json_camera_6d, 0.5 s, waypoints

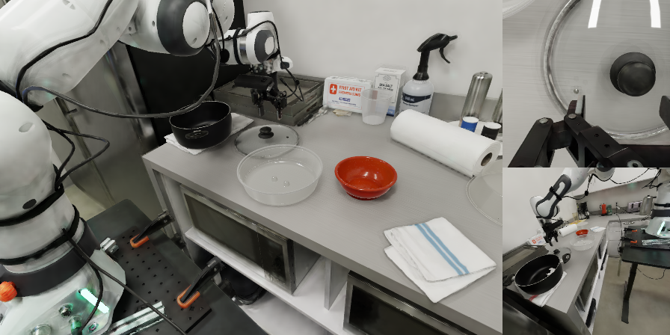R 70 -186 1078, 14 81 57, -78 -26 56, 70. Camera 578, -12 -81 -57
{"arm": {"position": [0.070, -0.186, 1.078], "rotation": [-0.606, 0.521, -0.602, -0.784, -0.261, 0.563], "gripper": 0.070}}

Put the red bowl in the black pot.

{"arm": {"position": [0.195, -0.107, 0.913], "rotation": [-0.641, 0.504, -0.579, -0.764, -0.352, 0.540], "gripper": 0.040}}
